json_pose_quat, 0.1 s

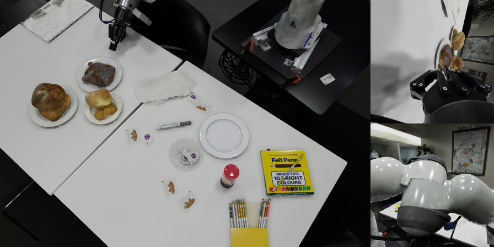R 574 -509 49, 78 29 -56, 53 18 83, 14. Camera 960 333 1037, -32 -33 -89, -72 70 0
{"arm": {"position": [0.574, -0.509, 0.049], "rotation": [0.265, 0.507, 0.723, 0.389], "gripper": 0.014}}

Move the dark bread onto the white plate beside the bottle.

{"arm": {"position": [0.585, -0.505, 0.029], "rotation": [0.269, 0.504, 0.722, 0.389], "gripper": 0.015}}
